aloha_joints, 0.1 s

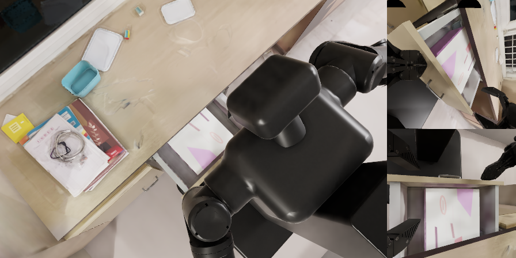R joints 31 -50 47 -153 39 59 49, 89 -68 194, 1 43 -90, 100 -2 0, 108. L joints 72 30 2 -97 -2 -38 -17, 24 196 146, 58 -58 -57, -70 -71 1, 0. Camera 63 207 1296, 13 -13 -98, -70 -72 0
[1.264, 0.515, 0.036, -1.701, -0.037, -0.663, -0.289, 0.00, 0.540, -0.876, 0.826, -2.670, 0.679, 1.026, 0.848, 1.00]

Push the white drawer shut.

[1.216, 0.516, 0.041, -1.759, 0.008, -0.586, -0.303, 0.00, 0.540, -0.876, 0.826, -2.670, 0.679, 1.026, 0.848, 1.00]
